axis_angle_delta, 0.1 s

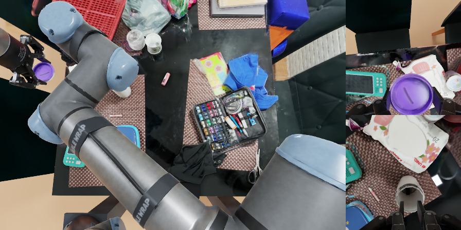R 556 192 136, -1 -1 -100, 86 -50 0, 25. L 558 390 201, 0 0 -100, 100 -9 0, 67. Camera 330 -17 755, 17 0 -99, 0 -100 0

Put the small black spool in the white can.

right position: 0.1 0.0 0.8; rotation: 0.82 -0.57 0.00 0.4; gripper: 2.5
left position: 0.0 0.0 0.0; gripper: 2.6
